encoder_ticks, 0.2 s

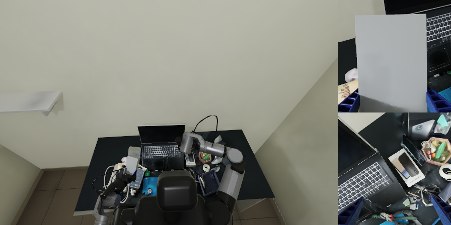R joints -96 -57 69 -104 -74 89 13, 470 -149 297, 45 -14 -88, -51 -85 -12, 103. L joints 26 38 13 -134 53 35 106, 372 293 195, 86 -28 -43, -33 -94 -6, 88. Camera -97 1 1313, 68 -2 -73, -5 -100 -2
952,1397,2827,868,1206,3057,2196,103,2344,2481,2194,528,2648,2448,3255,88

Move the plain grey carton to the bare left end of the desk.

974,1359,2843,858,1239,3034,2168,103,2347,2522,2251,548,2682,2498,3214,74
